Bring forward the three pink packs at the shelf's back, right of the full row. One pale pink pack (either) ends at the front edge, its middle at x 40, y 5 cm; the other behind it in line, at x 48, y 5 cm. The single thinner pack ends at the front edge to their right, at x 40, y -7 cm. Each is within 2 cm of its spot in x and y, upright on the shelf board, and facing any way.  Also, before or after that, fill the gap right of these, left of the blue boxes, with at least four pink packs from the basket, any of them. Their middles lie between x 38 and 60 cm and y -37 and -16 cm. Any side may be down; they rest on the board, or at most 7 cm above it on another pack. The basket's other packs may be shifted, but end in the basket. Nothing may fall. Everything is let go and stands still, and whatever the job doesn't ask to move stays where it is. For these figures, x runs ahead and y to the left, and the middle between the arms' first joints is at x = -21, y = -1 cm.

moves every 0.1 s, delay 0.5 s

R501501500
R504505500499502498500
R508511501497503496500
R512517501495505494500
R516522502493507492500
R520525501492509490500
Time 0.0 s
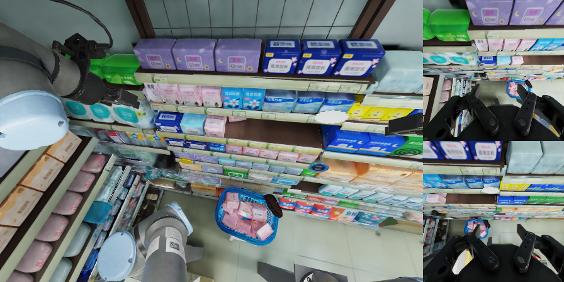C556 R603590308511590543598497482088 L424587345510588546598499480088

R523528501492509487500
R526528501492509484500
R528527502492509481500
R530525502492509479500
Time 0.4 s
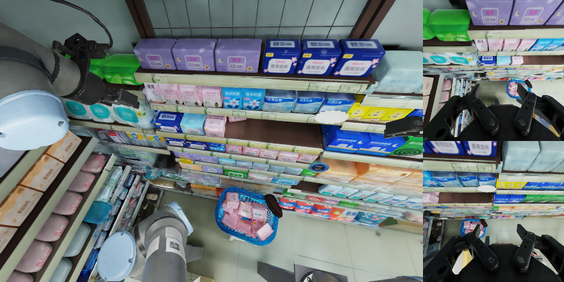C556 R606593308516590540597492479088 L424587345510588546598499480088

R531522503493508477500
R530517505494507475500
R528512509495505472500
R524506514497502471500
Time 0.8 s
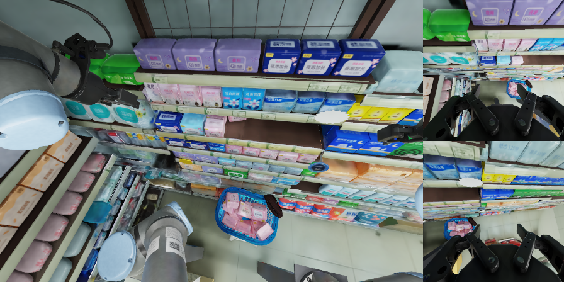C556 R615604309537589526590471468088 L424587345510588546598499480088

R520501519499499469500
R514497525501495469500
R505494531502491468500
R496492537503487469500
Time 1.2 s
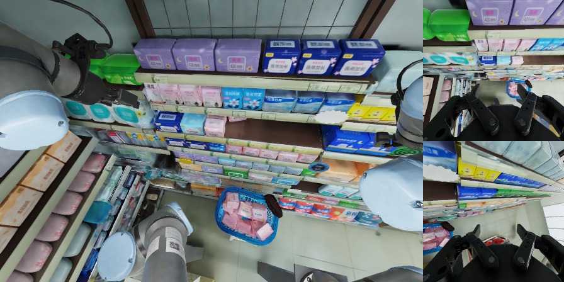C556 R626611310564575514574443464088 L424587345510588546598499480088

R485492542504484470500
R474494547504480472500
R462498550504476474500
R452503550504472477500
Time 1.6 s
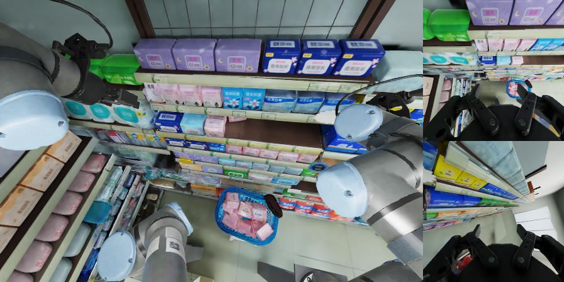C556 R633612318588545515547419466088 L424587345510588546598499480088

R442510548503469479500
R433518545502467483500
R427526540500466486500
R422533534498465489500
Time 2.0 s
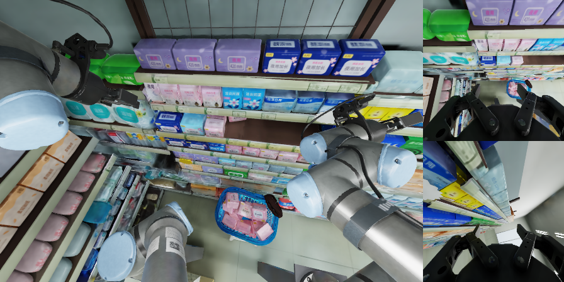C556 R627609334593509537521407469088 L424587345510588546598499480088

R420540525496465491500
R419545516494466494500
R421549507493468496500
R425552499491469497500
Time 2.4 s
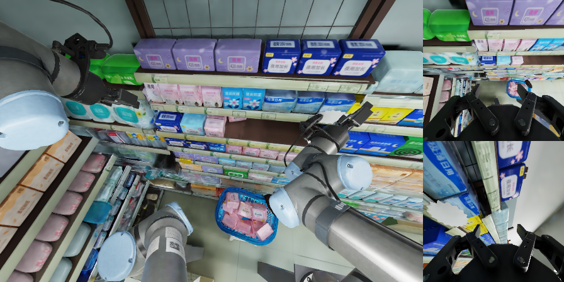C556 R605613351570485570509405471088 L424587345510588546598499480088

R431553491490471498500
R438552485488473500500
R445549481488476501500
R453546478488479501500
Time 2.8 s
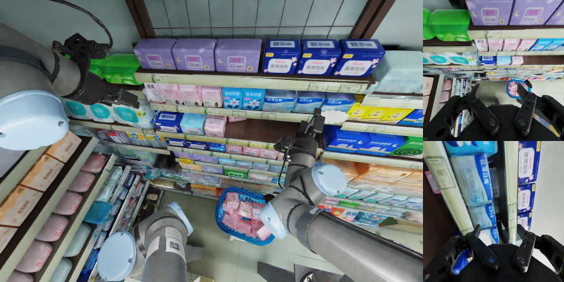C556 R576627360532484593510403480088 L424587345510588546598499480088

R460541477489482501500
R468535478490485501500
R476528482492489501500
R483520486494492500500
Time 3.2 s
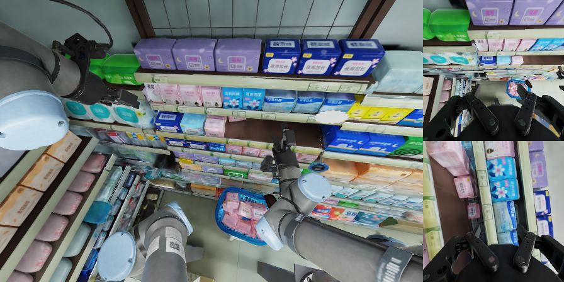C556 R551646357496497600513401497088 L424587345510588546598499480088

R490512491496495500500
R496505495498498500500
R499502498
hold
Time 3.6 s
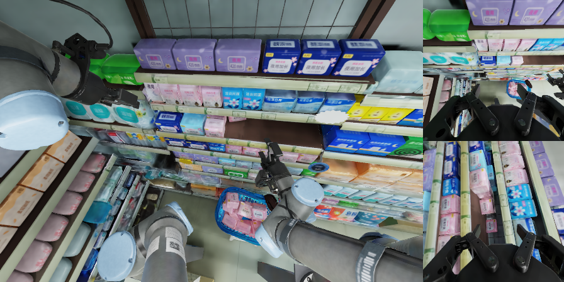C556 R537661349474510596513402513088 L424587345510588546598499480088

hold
hold
R500500501
R500500503500500502500
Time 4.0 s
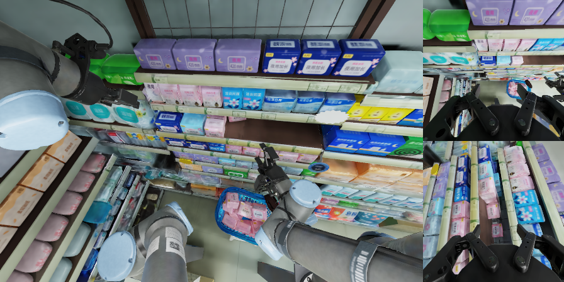C556 R534665346468514594512403519088 L424587345510588546598499480088

R499500505499502505500
R498499508498503509500
R497499511497504512500
R497499514497505514500
R496499516496506517500
R496498518496506519500
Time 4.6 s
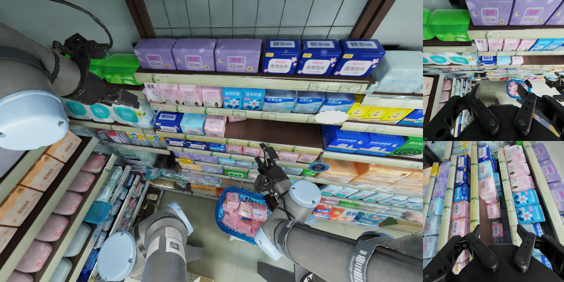C556 R534665347469514594514403519088 L424587345510588546598499480088

R496499520496507522500
R496500521496507523500
R496500522496508525500
R495500523496508526500
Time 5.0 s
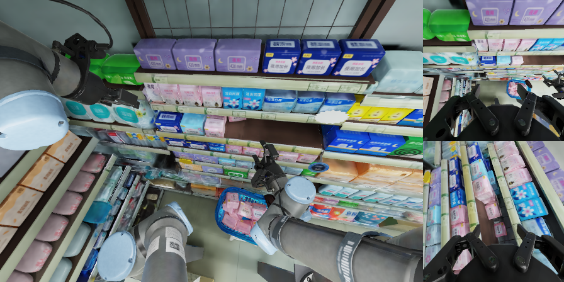C556 R533665351472513595530407521088 L424587345510588546598499480088

R496500525496509528500
R496501525497508529500
R496502525497508530500
R496503525498508530500
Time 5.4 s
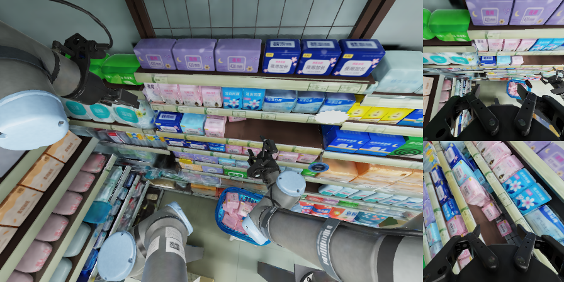C556 R531665358477511597556420522088 L424587345510588546598499480088

R496503525498509531500
R497504524499508531500
R497504524499508532500
R497504523500507531500
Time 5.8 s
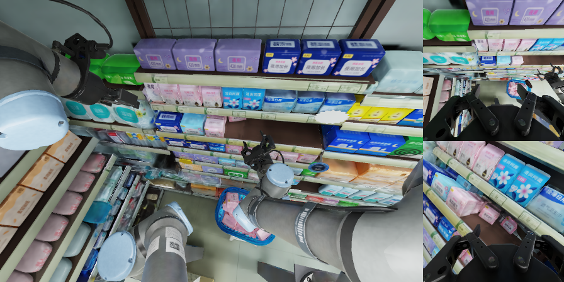C556 R530665367484508598582446518088 L424587345510588546598499480088

R498505523500507530500
R498505522501507529500
R498506521501507529500
R498506519501506527500
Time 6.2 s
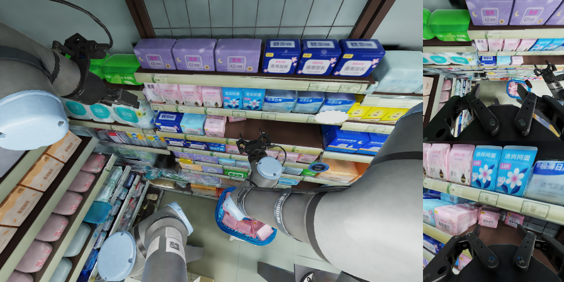C556 R528666375492505600598483509088 L424587345510588546598499480088

R499506517502505526500
R500505516502505524500
R500505515502505522500
R499505514502504519500
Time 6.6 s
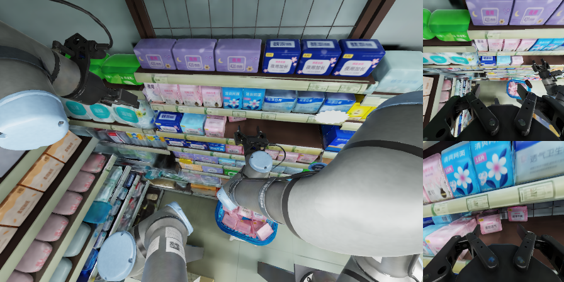C556 R527668384499503600598521500088 L424587345510588546598499480088

R500505511502504517500
R500504509502503515500
R500503507502503512500
R500503506501502508500
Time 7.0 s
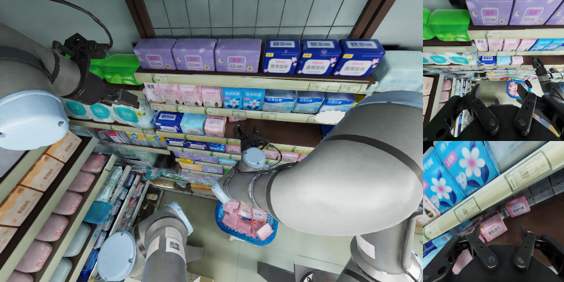C556 R527670389505502600587549495088 L424587345510588546598499480088

R500501504501501505500
R500501502
hold
hold
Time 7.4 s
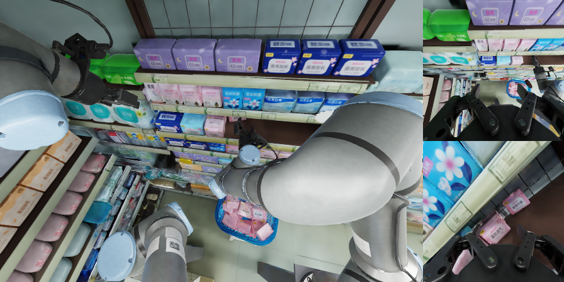C556 R527672394510501600572569492088 L424587345510588546598499480088

hold
hold
R501501506
R501501512
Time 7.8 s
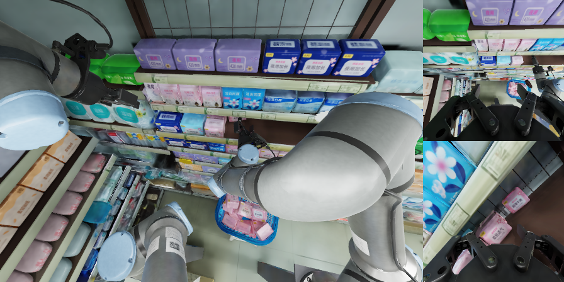C556 R527672395511500599568573493088 L424587345510588546598499480088

R501502517
R501502516
R501502516
R501501516
R501502516
R501502514
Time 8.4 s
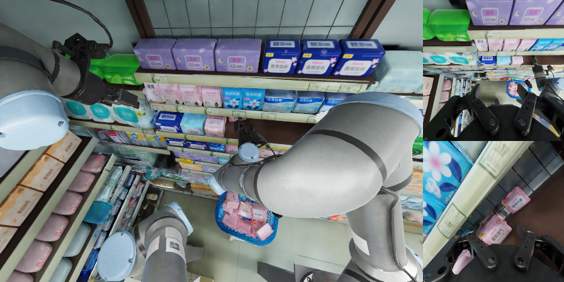C556 R527673398511500599568573493088 L424587345510588546598499480088

R501501513
R500500512
R501500512
R500500510
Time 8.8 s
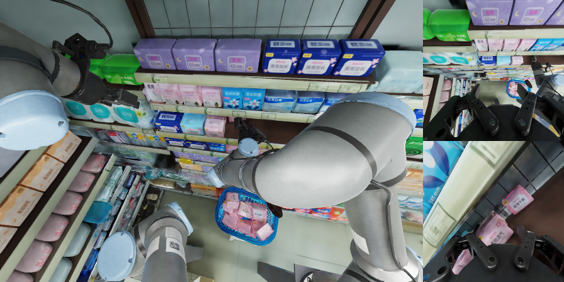C556 R527673403511500599568573493088 L424587345510588546598499480088

R501499509
R500499508
R501500508
R500500507
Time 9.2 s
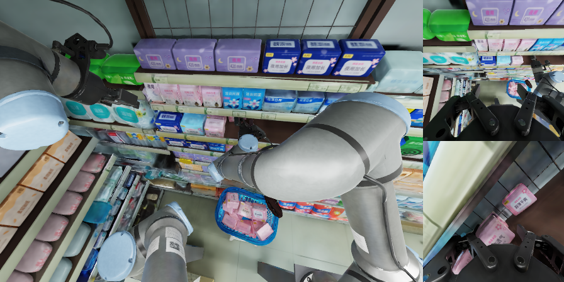C556 R528674408511500599568573492088 L424587345510588546598499480088

R500500507
R500499506
R500500505
R500500504
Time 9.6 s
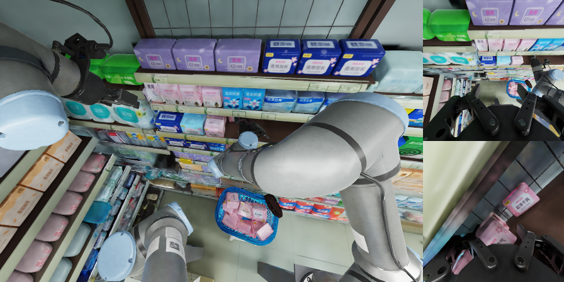C556 R528674411511500599568573492088 L424587345510588546598499480088

R500500504
R500499504
R500499504
R500500504
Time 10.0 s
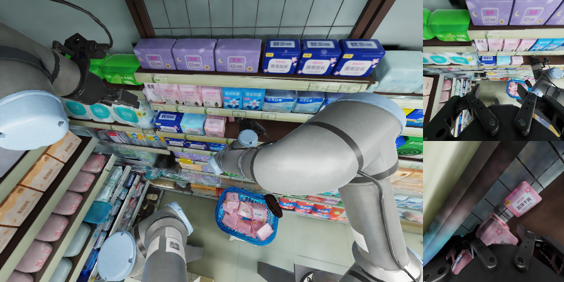C556 R528674413511500599568573492088 L424587345510588546598499480088

R500500504
R500500503
R500499503
R500500503
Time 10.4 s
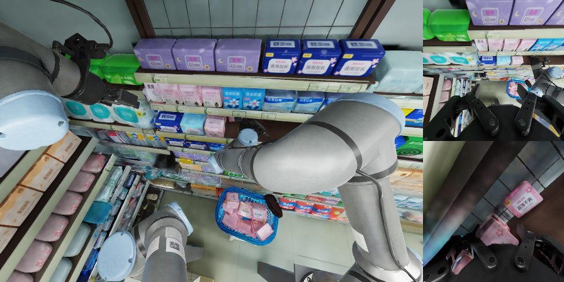C556 R529674415511500599568573492088 L424587345510588546598499480088

R500500504
R500500503
R500499503
R500499503
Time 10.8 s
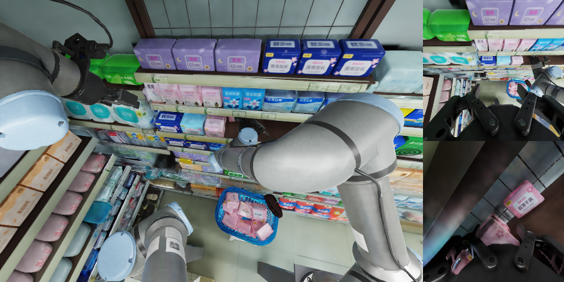C556 R529674416511500599568573492088 L424587345510588546598499480088

R500500503
hold
hold
hold
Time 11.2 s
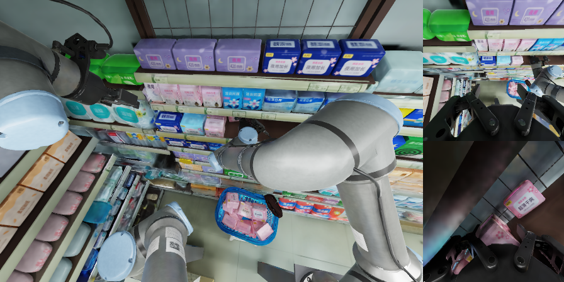C556 R529674417511500599568573492088 L424587345510588546598499480088

hold
R500499501500500500484
R500499500500500500484
R500500500500500500485
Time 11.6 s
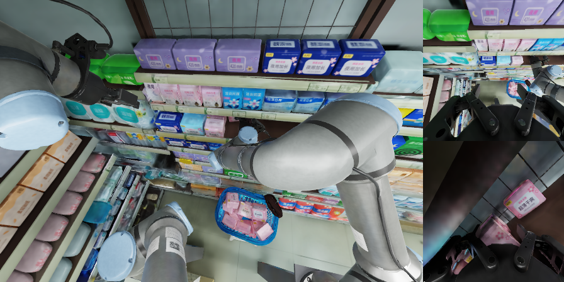C556 R529674417511500599568573492088 L424587345510588546598499480088

hold
hold
hold
hold
hold
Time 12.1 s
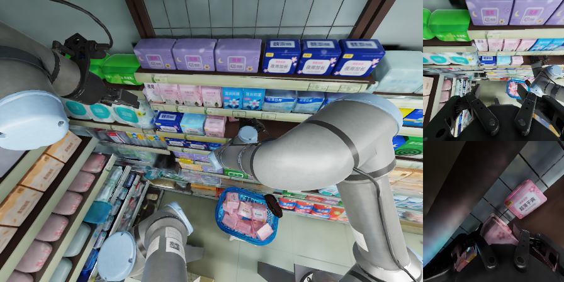C556 R529674418511500599567573493073 L424587345510588546598499480088

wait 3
R506501497500502500500
R511501494500503500500
R516501492500505499500
R516500492499505499500
R517500493499505499500
R516501492499504500500
R516501492500504500500
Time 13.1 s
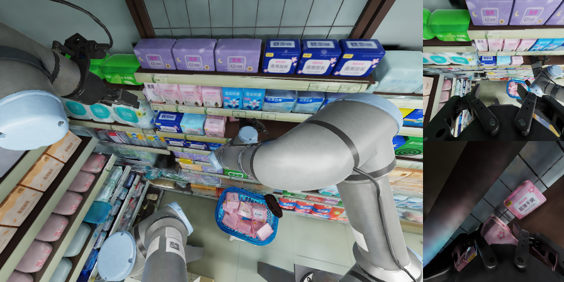C556 R530674417512500599567574492072 L424587345510588546598499480088

R516501493500504500500
R516500493500504500500
R516500493500505500500
R517500492500505500500
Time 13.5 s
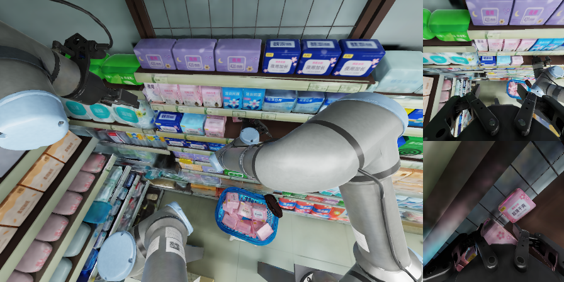C556 R535674414518500598567573488072 L424587345510588546598499480088

R516500492500505500500
R516500492500504500500
R517500492500505500500
R517500493500505500500
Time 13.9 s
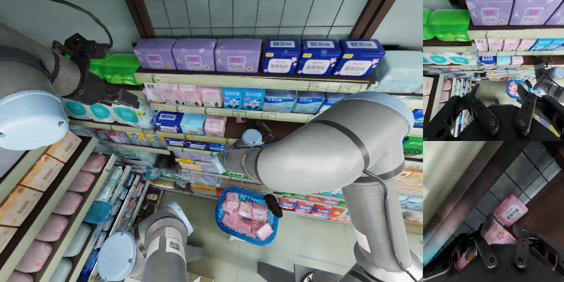C556 R540674412522500598566573485072 L424587345510588546598499480088

R516500493500504500500
R515500493500503500500
R515500492499503500500
R516500491499504499500
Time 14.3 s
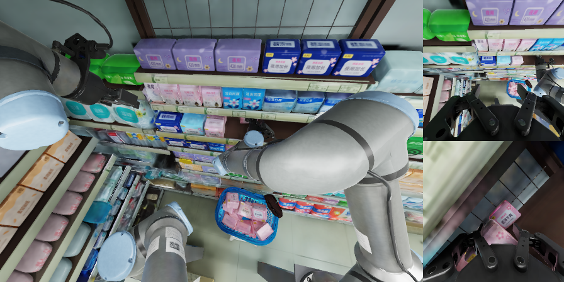C556 R546674409528500596565573481072 L424587345510588546598499480088

R516500491500504499500
R516500491500503499500
R516500491500503500500
R516500491500503500500
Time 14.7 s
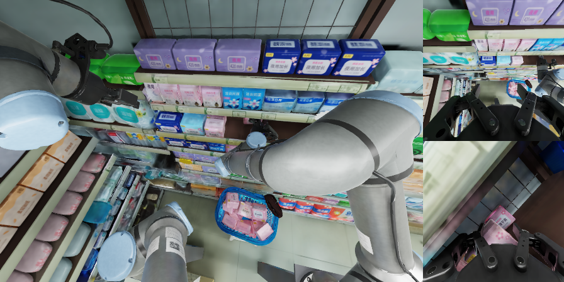C556 R551674407532500595564574478072 L424587345510588546598499480088

R515500491500503500500
R514500491
R515500491499502500500
R515500491500503500500
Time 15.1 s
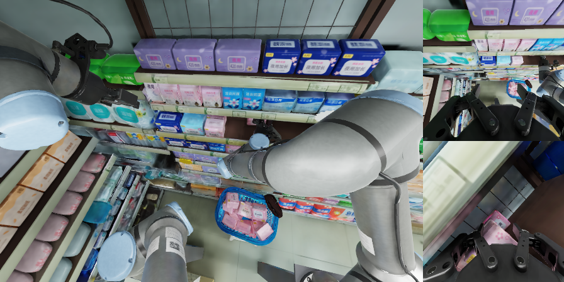C556 R556674404536500593564573476072 L424587345510588546598499480088

R515500490
R515500490
R515500490500502500500
R515500491
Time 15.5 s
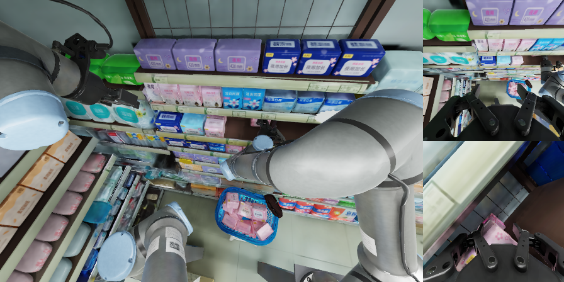C556 R560674401538500592563573474072 L424587345510588546598499480088

R514500491500503500500
R514500491
R514500490500502500500
R515500490500502500500
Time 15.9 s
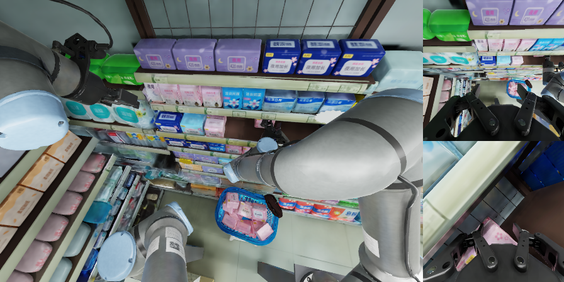C556 R566674397541500591562573472072 L424587345510588546598499480088

R515500490
R515500490499503500500
R515500490
R515500490500503500500
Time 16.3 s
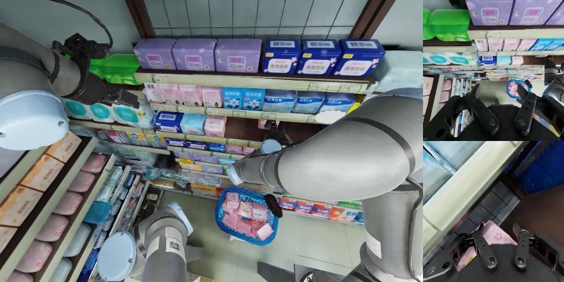C556 R571674394543500590561573471072 L424587345510588546598499480088

R515500491
R514500491500502500500
R514500491
R514500490500502500500
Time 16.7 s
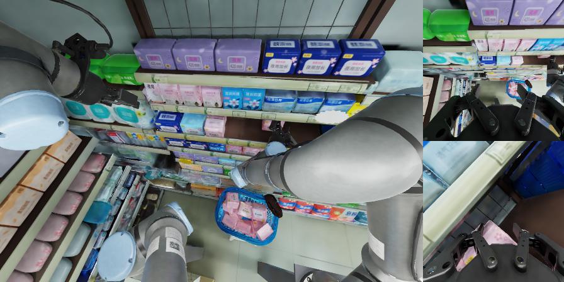C556 R576674391545500589561573469072 L424587345510588546598499480088

R515500490500502499500
R515500490500503499500
R516500490
R515500490500502500500
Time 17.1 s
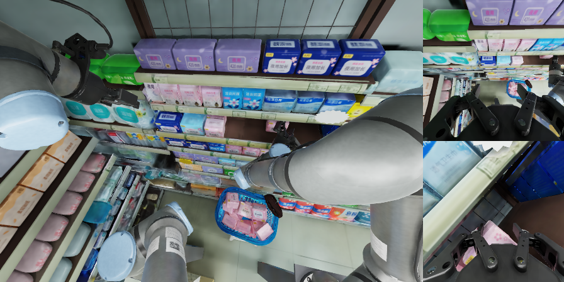C556 R581674387547500588560573468072 L424587345510588546598499480088

R514500490499502500500
R513500491
R515500490500502500500
R515500490500502500500
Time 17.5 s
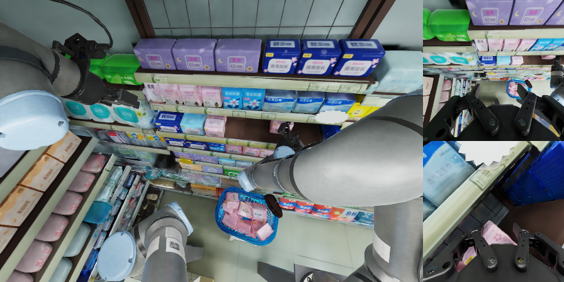C556 R586674384550500587559573467072 L424587345510588546598499480088

R515500490500503500500
R515500490
R515500490
R515499490500502500500
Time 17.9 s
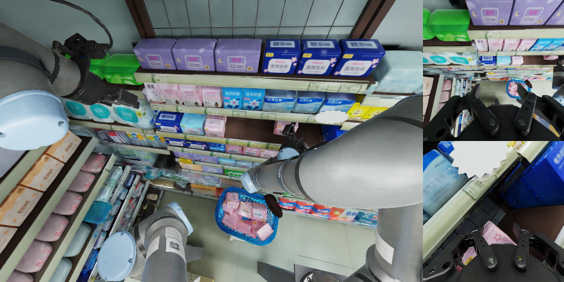C556 R590674381551500586558573465072 L424587345510588546598499480088

R513499491
R513500491500503500500
R511500492
R511500493
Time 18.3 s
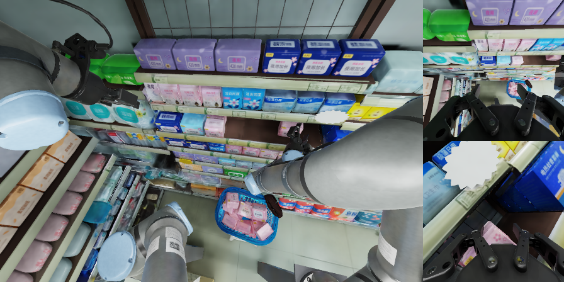C556 R595674377554500584557573464072 L424587345510588546598499480088

R510500493
R509500494500501500500
R507499495
R507499495500502500500
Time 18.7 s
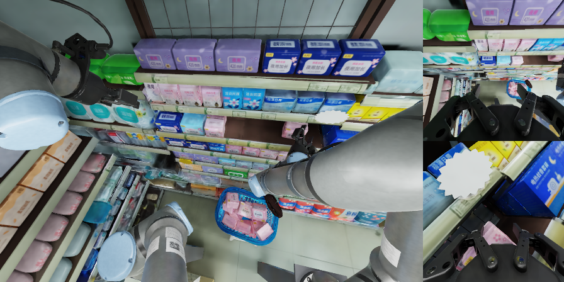C556 R600674374555500583557573462072 L424587345510588546598499480088

R507499495
R506500496
R506500497
R505500497
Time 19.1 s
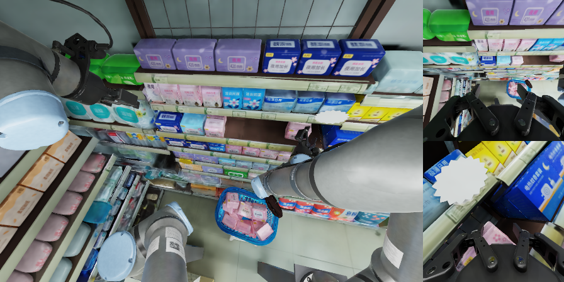C556 R603674372556500583556573462072 L424587345510588546598499480088

R505500497
R504499497500501500500
R504499497
R504499497
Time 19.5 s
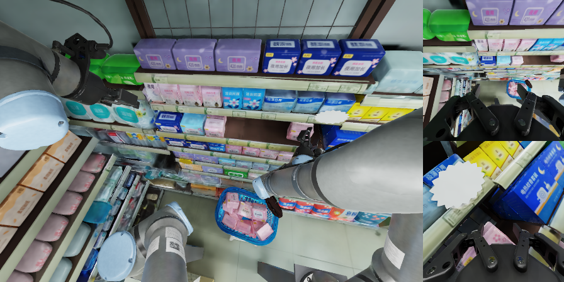C556 R605674371557500582556573461072 L424587345510588546598499480088

R503500498
R503500499
R503500498
R503500498
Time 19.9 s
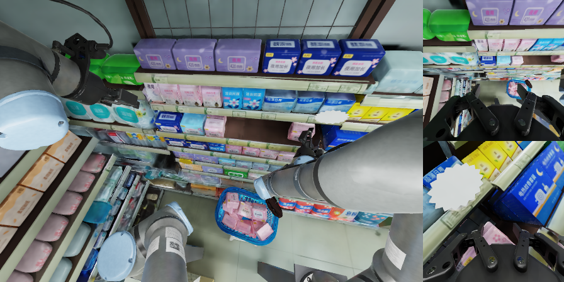C556 R606674370558500582555573461072 L424587345510588546598499480088

R503499498500501500500
R503499498
R503499498
R502500498
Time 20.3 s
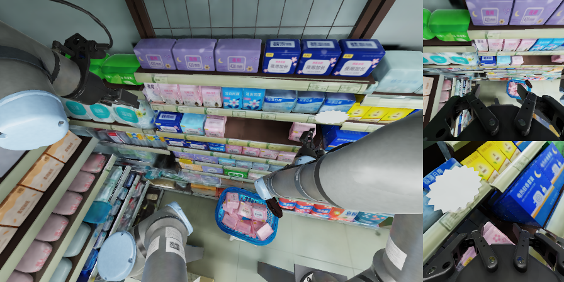C556 R607674369558500581555573461072 L424587345510588546598499480088

R503500498
R503499498
R502499499
hold
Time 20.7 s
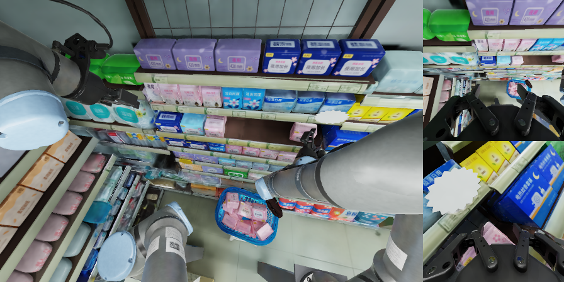C556 R608674368559500581555573460072 L424587345510588546598499480088

hold
hold
R500500500500501500515
R500500500500501500515
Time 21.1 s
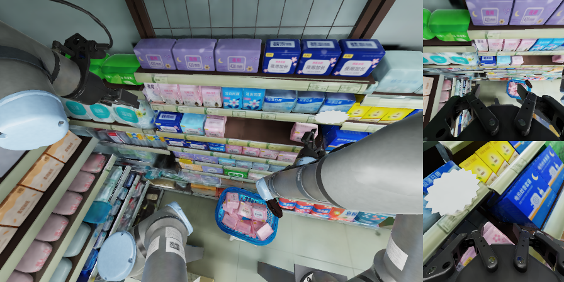C556 R609674368559500581555573460072 L424587345510588546598499480088

R500500500500501500515
hold
hold
hold
hold
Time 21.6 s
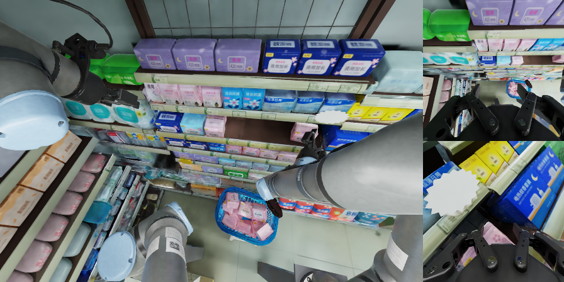C556 R609674368559500581555573460078 L424587345510588546598499480088

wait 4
R497499495
R493499490
R491500487
R492501488
R493501489
R494500490
